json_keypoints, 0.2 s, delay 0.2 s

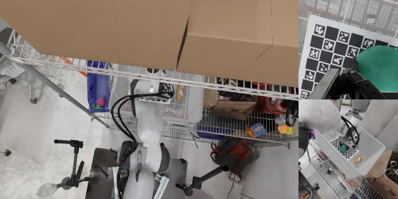R 737 2 48, -12 -5 -99, -31 95 -1, 59. Camera 324 -40 1328, 28 5 -96, 17 -99 0
{"arm": {"points": [750.7, 7.5, 166.7, 749.3, -35.8, 48.1, 724.5, 39.4, 47.3]}}

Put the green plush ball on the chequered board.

{"arm": {"points": [760.7, 12.3, 158.9, 755.2, -13.3, 40.1, 741.9, 23.8, 39.3]}}
